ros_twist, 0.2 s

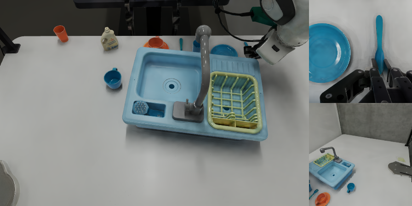R 388 347 15, -37 -1 -93, -1 100 -1, 15. Camera 867 -19 590, -46 0 -89, 1 100 0

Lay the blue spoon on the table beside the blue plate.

twist: {linear: {x: 0.000, y: 0.000, z: 0.000}, angular: {x: 0.00, y: 0.00, z: 0.00}}
gripper: {position: 0.000}
